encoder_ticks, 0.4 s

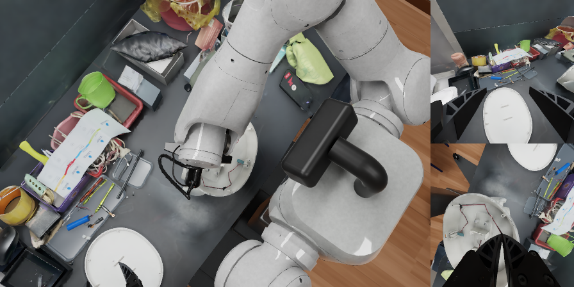R joints 41 -95 -37 -116 92 40 16, 256 59 231, 11 2 -99, 90 43 11, 1. L joints 122 -80 -152 -121 2 29 -83, 257 405 219, 74 -32 -58, -39 -92 0, 90. Camera 102 193 1209, 14 -18 -97, -81 -59 0
2519,964,1631,731,3090,2505,2229,1,3438,1140,319,666,2071,2379,1107,90

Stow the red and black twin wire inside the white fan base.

2546,942,1603,706,3118,2501,2189,0,3438,1140,319,666,2071,2379,1107,90
